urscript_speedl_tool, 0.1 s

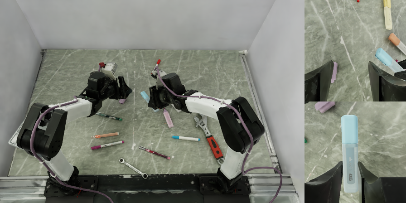R 23 881 533, -60 65 46, 76 29 58, 24. L -105 852 586, 51 44 74, 85 -40 -35, 58. Camera 950, 2 85 52, 100 -3 0

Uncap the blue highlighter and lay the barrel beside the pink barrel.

speedl(in_tool([-0.005, 0.004, -0.002, 0.25, 0.12, 0.56]), a=5) # right
rq_move(255) # right
speedl(in_tool([0.010, 0.028, 0.003, -0.21, 0.18, -0.57]), a=5) # left
rq_move(88) # left
